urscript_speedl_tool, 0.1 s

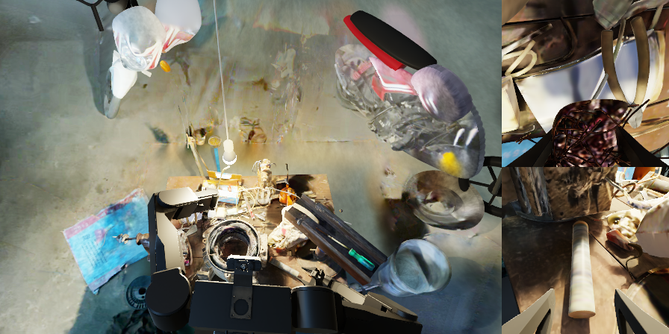R 243 1381 310, -78 37 51, 53 -5 85, 49. L -231 1356 635, -30 95 7, -95 -31 6, 45. Camera 1446, 1 84 54, 100 -1 0

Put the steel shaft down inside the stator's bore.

speedl(in_tool([-0.040, 0.004, 0.066, 0.07, -0.06, 0.00]), a=5) # right
rq_move(127) # right
speedl(in_tool([0.005, -0.044, 0.067, 0.04, 0.21, 0.19]), a=5) # left
rq_move(153) # left
